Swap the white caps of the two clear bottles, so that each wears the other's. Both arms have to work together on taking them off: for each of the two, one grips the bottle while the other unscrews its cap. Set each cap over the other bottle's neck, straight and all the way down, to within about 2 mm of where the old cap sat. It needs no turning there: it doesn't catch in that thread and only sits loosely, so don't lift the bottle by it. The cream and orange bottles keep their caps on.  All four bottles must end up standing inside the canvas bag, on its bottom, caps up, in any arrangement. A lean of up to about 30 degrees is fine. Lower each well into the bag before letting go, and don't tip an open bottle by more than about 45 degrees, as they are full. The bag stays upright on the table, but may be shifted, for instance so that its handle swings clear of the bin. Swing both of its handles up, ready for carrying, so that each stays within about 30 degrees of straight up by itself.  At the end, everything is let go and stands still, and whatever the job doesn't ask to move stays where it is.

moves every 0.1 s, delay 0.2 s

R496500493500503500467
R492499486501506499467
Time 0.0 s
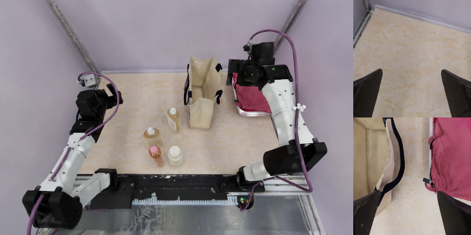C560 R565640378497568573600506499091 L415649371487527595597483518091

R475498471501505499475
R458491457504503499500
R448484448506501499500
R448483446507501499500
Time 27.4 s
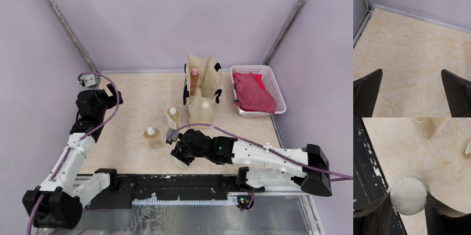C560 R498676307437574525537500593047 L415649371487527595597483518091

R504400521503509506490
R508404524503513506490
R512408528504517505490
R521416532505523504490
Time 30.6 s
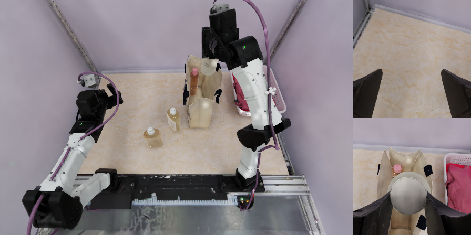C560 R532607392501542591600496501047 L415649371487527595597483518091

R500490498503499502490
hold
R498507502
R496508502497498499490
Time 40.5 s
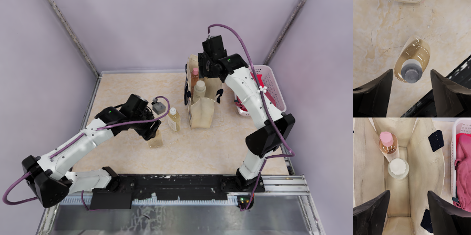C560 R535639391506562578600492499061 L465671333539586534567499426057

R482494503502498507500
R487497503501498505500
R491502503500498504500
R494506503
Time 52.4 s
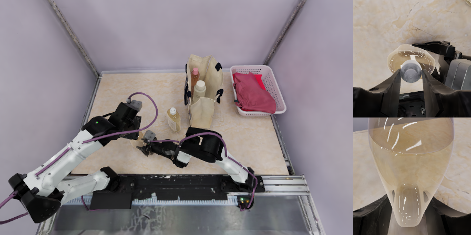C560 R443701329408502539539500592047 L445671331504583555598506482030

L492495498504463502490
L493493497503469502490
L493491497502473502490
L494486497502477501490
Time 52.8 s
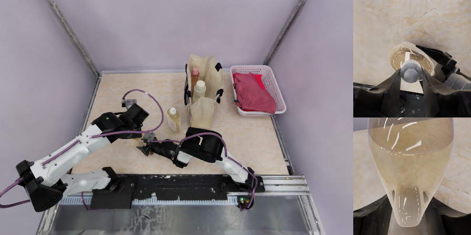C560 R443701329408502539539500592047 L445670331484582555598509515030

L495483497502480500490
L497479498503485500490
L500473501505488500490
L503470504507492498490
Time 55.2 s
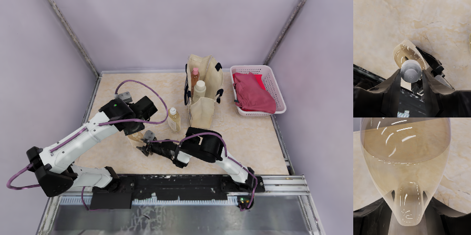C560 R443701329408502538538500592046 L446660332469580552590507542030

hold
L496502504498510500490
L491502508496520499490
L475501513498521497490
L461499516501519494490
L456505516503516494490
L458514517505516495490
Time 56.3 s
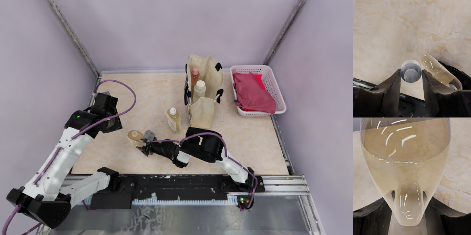C560 R443701329408503538538500592046 L421665336479581555595504531030

R499501501498500496521 L475540523509513498490
R500502501499500497521 L478542523510513498490
R500502500499500499520 L481547516507509498490
R498491501501500503500 L482549511505506498490
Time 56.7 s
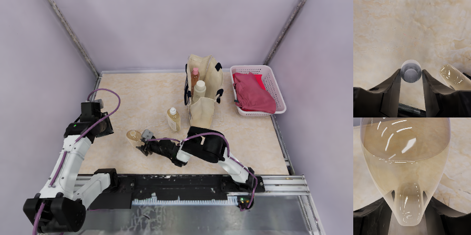C560 R442703329408510538538500593055 L407680337480581554595504530030

R502474499504500510519 L490541512506505498490
R508463497505500514519 L496533514507505498490
R522461491505500514515 L501525516508506498490
R531455488506500515500 L503522515508506498490
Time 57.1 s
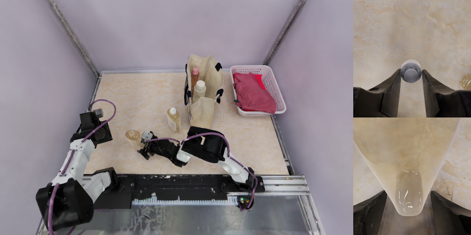C560 R445708328409518537538500593077 L401697336481583552595503530030

R533454487505500514500 L503523510505505498490
R530455489505500514500 L505523506504504498490
R518456493505500514500 L504518507504504498490
R510459496505500514500 L504514507505504498490
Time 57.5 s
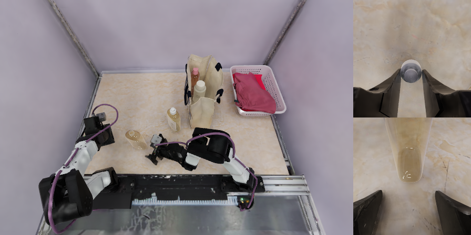C560 R457709323409521537538500593085 L401706336482583553596503528030

R500461500505500514500 L504511506504503498490
R496462502505500514500 L505512503503503497490
R493463503505500514500 L505509503502503497490
R493463503505500514500 L505506503502503497490
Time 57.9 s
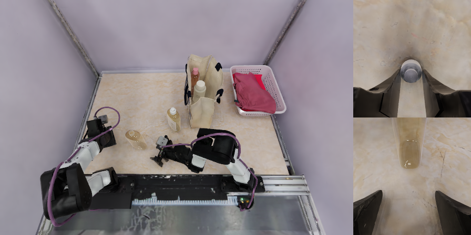C560 R463708321409521537538500593085 L401711336482583552596503528030

R493463503505500514500 L505504504503503497490
R493464503505500513500 L505504504503503497490
R493466502505500512500 L505504504503503497490
R494472502504500511500 L505504504503503497490
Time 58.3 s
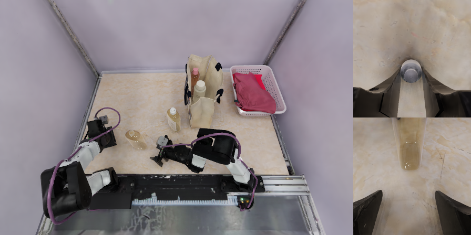C560 R462706321409519537538500593085 L401711335482584552596503528030

R496481501503500508500 L505504504503503497490
R498490501501500505500 L505504504503503497490
R500496500 L505504504503503498490
L505504504503503498490
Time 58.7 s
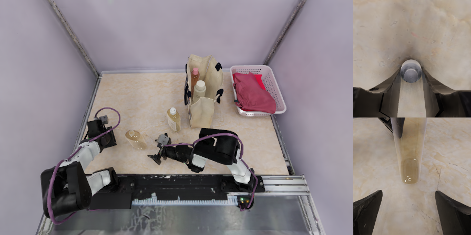C560 R461699322408509537538500593085 L401711336483584552596503528030

R501503499 L505504504503503498490
R500504499 L504504503502503498490
R500504500 L504503503503503498490
R500504500 L504504503503503498490
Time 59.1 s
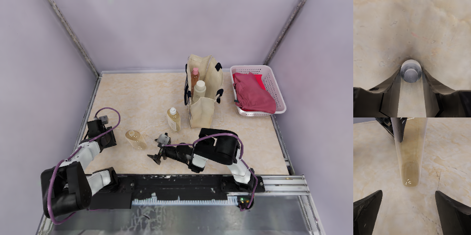C560 R461698321407507537537501593085 L401711336483584552596503528030

R500504500 L505504504502503498490
R500503500 L505504504502503497490
R500504500 L505503504502503497490
R500503500 L504503504503503498490
R500503500 L505503504503503498527
R500503500 L505503504502503497527
R500503500 L505503504502503497526
R500503500 L505504500501503497500
R500503500 L504504498500503498500
R500503500 L503503497
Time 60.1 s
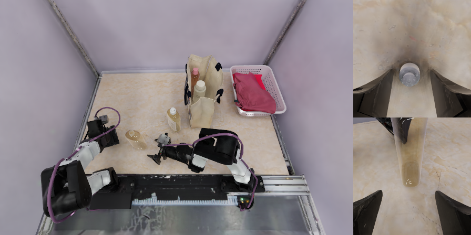C560 R461698321407507537537501593085 L401711337484582554596501527056

R500503500 L502503496
R500502501 L502503495
L502503495
L505499483492500498500
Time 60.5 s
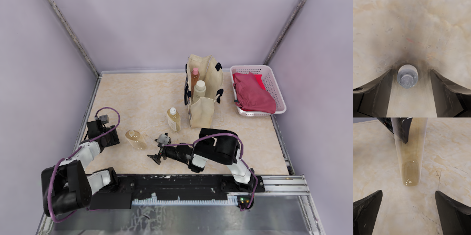C560 R461698321407507537537501593085 L402712338485582556597500525056

L508494471486500496500
L511480469485505496500
L512466475487509497500
L517443492494519498500
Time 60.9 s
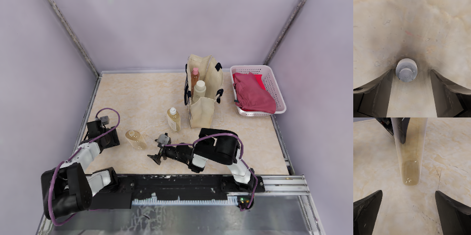C560 R461698321407508537537501593085 L403712334488585551597500524056

L522427505499528499500
L528418509501535498500
L534416508501540498500
L535416507501540498500
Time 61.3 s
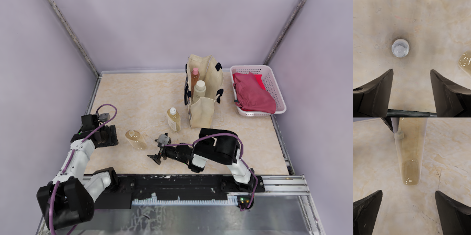C560 R461698321407508537537501593085 L408697331498589546600498508056

L535416508501539499500
L538421516503537500500
L540425523506536500500
L553444525506537500500
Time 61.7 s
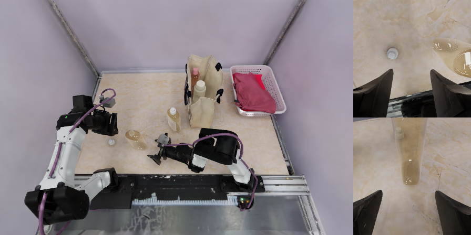C560 R461699321407508537537501593085 L417671337517587547595498470056

L563459524506539500500
L574479518503541500500
L579489515501542500500
L579493514500542499500
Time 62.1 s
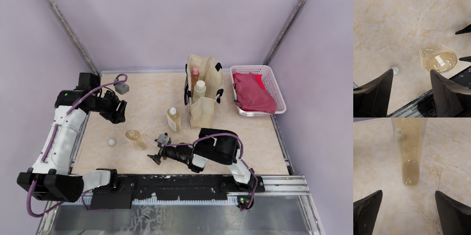C560 R461698321407508537537501593085 L434656346534586539576500436056

L579494513499542499500
L578492515500541498500
L578491514500540498500
L580490526505534496500
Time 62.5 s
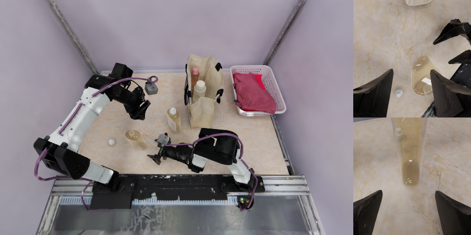C560 R461698321407508537537501593085 L459658350545588517542496409056

L581490536509528493500
L553498523506518494500
L525505505502510497500
L504501493500504499500
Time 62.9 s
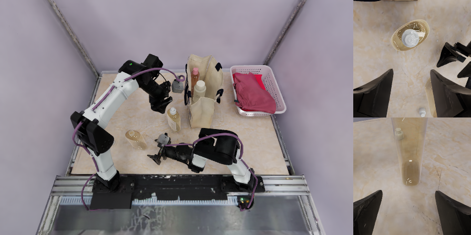C560 R461698321407508537537501593085 L484660359550587502509497400056

L502494494501502498500
L504485498504501496500
L504483499504501496500
L504483499504501496500
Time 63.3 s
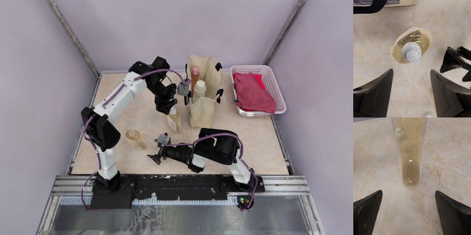C560 R461698321407508537537501593085 L486665359548588497504494400056

L505483499504501496500
L504483499504501496500
L504484500504501496500
L504487500504500497500
L503492501503500498500
L503498501
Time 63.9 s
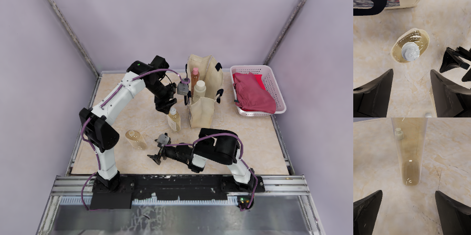C560 R461698321407508537537501593085 L487662358550586498503496400056

L501502502
L500503503
L500503502
L500503502
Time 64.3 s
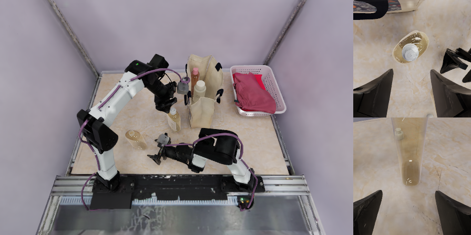C560 R461698321407508537537501593085 L487660358552586500503499400056

L500503501
L499503501
L499503501
L499503501
L499503501
L507508506501499499500
L514513511503498498500
L516521509502499499500
L515530503499500501500
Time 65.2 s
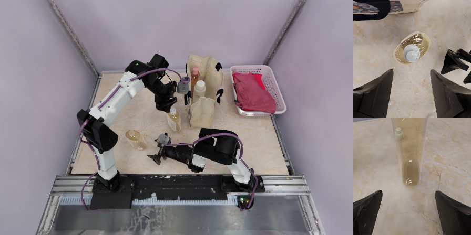C560 R461698321407508537537501593085 L488660359553585502503500400056

L509532499498500502500
L503532498497499503500
L499529497497499503500
L497523496497499503500
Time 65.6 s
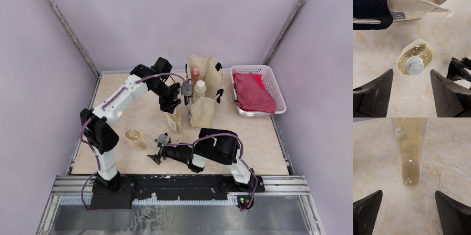C560 R461698321407508537537501593085 L492665360554584502502501400056

L497516497498499503500
L497510498
L498507498
L497507498
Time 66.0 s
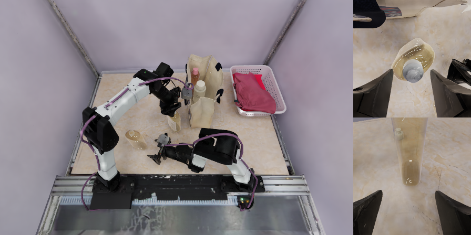C560 R461698321407508537537501593085 L492670359553585500503498400056

L497507498
L497507498
L497507498
L498505498
L499503499
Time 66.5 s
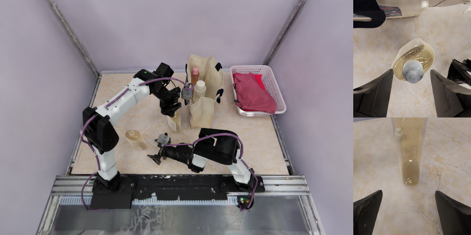C560 R461698321407508537537501593085 L492671359552585500503498400056

hold
hold
hold
hold
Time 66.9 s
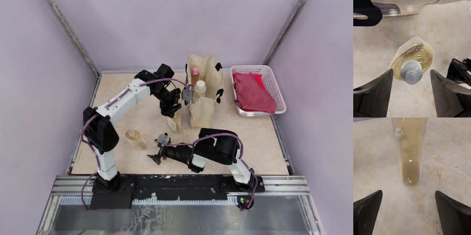C560 R461698321407508537537501593085 L492672359551586500504498400056

L500500500500500499460
L500500500500500499460
L500500500500500500460
L499501497498501500471
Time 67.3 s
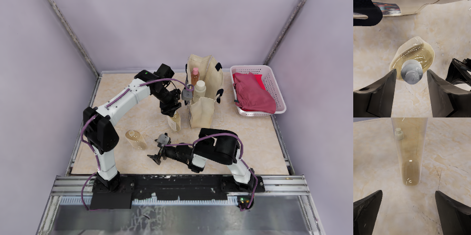C560 R461698321407508537537501593085 L492672359551586501504499400038

L498501497498500500471
L498501497498500500471
L498501497
L499501497
L499501497
L499501497
L495494492496500502490
L491488486493500504490
L496476495497499501490
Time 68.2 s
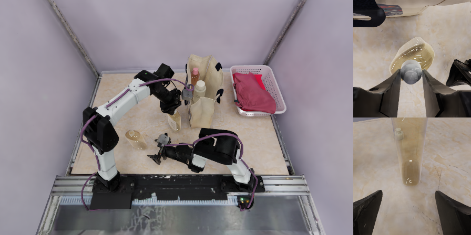C560 R461698321407508537537501593085 L492672359552586501504499400030

L502465506502498498490
L490465511506494496490
L479466515509491494490
L465470514509487494490
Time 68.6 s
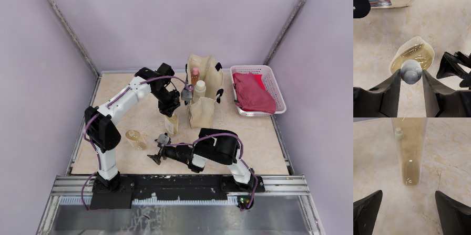C560 R461698321407508537537501593085 L489670356547588494505491401030

L456469512510485494490
L458466511512486493490
L464466511514487493490
L468470514514488494490
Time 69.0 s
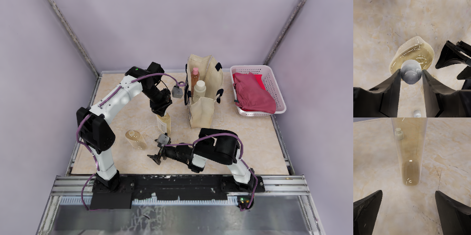C560 R461698321407508537537501593085 L477671357546589497517488402030

L469474517514488494490
L476480518514490495490
L482484519515493495490
L493488516514496495490
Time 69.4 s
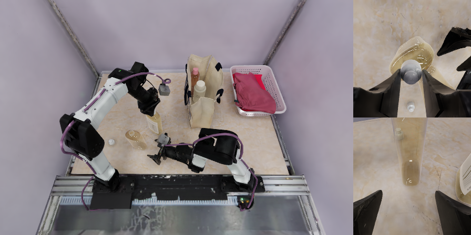C560 R461698321407508537537501593085 L463669357546589505531489405030

L500490515514498495490
R512499505500503499500 L503491513513499496490
R524499509500506499500 L503493511511500497490
R543500521499511497500 L504493513510500497490
